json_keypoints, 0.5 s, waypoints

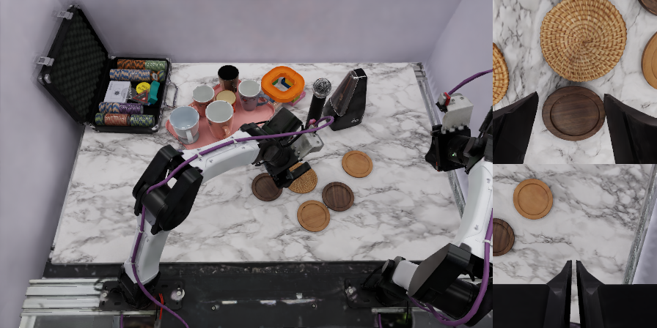R 277 -397 205, 68 11 -73, 22 -97 5, 5. L 317 -59 52, 20 -48 -86, -92 -39 0, 73. Camera -165 47 947, 49 -1 -87, -1 -100 0
{"right": {"points": [195.5, -410.6, 292.2, 273.7, -384.7, 204.1, 279.3, -409.2, 205.5]}, "left": {"points": [293.8, -1.8, 154.7, 274.1, -77.0, 52.0, 360.3, -40.9, 51.6]}}

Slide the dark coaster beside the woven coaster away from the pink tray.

{"right": {"points": [191.5, -410.1, 289.8, 267.1, -382.2, 199.9, 271.9, -407.6, 199.8]}, "left": {"points": [293.4, -1.5, 154.6, 274.3, -76.4, 51.7, 360.1, -40.6, 51.7]}}
